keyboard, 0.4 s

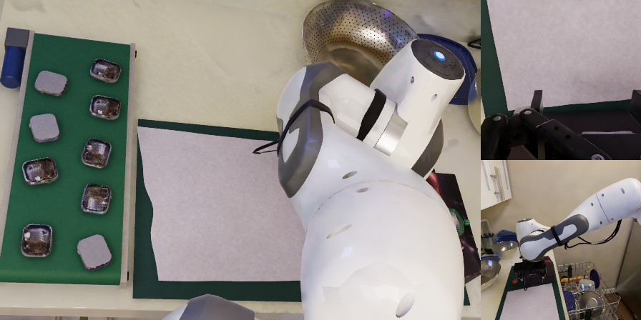R 332 781 447, -4 100 -2, -3 2 100, 87. Camera 859, 21 82 53, 97 -25 0

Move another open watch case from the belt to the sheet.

> a116 f3 s4 e3
